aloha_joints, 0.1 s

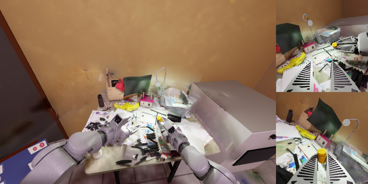R joints -69 -39 -24 -125 1 -23 -13, 555 -110 100, 92 27 -28, 38 -80 47, 26. L joints 73 35 9 -149 -10 50 -12, 481 54 155, 74 -49 -47, -63 -74 -23, 59. Base. Camera 49 31 648, 83 1 -55, 3 -100 2
[1.278, 0.619, 0.161, -2.595, -0.174, 0.873, -0.204, 0.49, -1.207, -0.682, -0.420, -2.187, 0.022, -0.408, -0.230, 0.22, 0.000, 0.000, 0.000]

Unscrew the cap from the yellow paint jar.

[1.208, 0.676, 0.196, -2.568, -0.173, 0.873, -0.254, 0.50, -1.207, -0.682, -0.420, -2.187, 0.022, -0.408, -0.230, 0.00, 0.000, 0.000, 0.000]
